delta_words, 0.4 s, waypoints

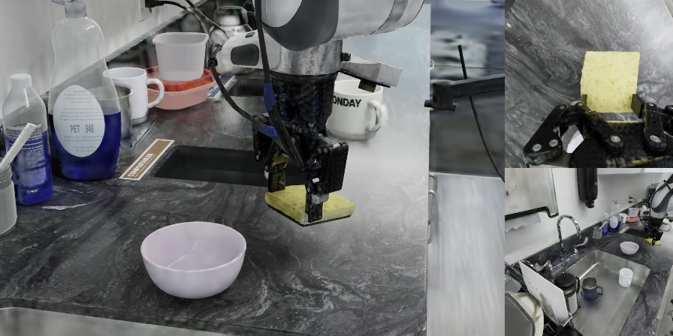R 50 378 811, -2 100 0, 60 2 -80, 66. Camera 448, 0 38 93, 100 0 0

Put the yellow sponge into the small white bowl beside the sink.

R left 112 up 41 near 72 tipnear 14 tipleft 16 close 26
